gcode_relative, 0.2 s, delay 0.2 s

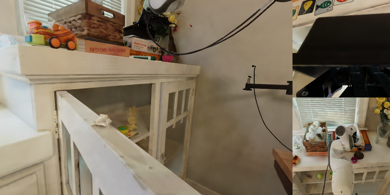R 832 -358 141, 57 -44 -70, 56 83 -6, 13. Camera 383 491 -33, 40 -89 -19, -91 -42 5

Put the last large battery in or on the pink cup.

G91 G1 X-3.5 Y1.7 Z24.9 A0.7 B-0.7 C0.0 S0.5
